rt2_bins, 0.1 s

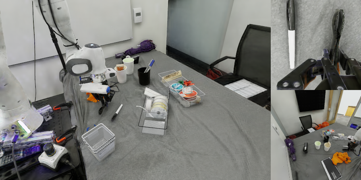R 384 -2 32, 0 -1 -100, -75 66 -1, 21. Camera 257 -740 610, 33 76 -56, 90 -44 -7

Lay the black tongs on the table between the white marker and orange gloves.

0 128 128 128 128 128 128 254
